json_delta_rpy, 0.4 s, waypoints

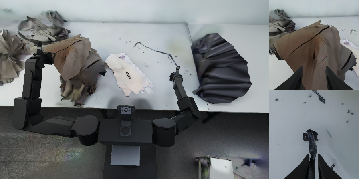R 597 -407 103, 69 -11 -71, -15 -99 0, 14. L 474 514 499, 88 -4 -46, -5 -100 0, 38. Camera -175 -47 1194, 50 1 -87, 2 -100 0

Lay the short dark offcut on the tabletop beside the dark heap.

{"right": {"position": {"x": -7.3, "y": -92.5, "z": -61.3}, "rotation": {"roll": 0.1, "pitch": -0.7, "yaw": -1.5}, "grip": 0.00}, "left": {"grip": 0.40}}
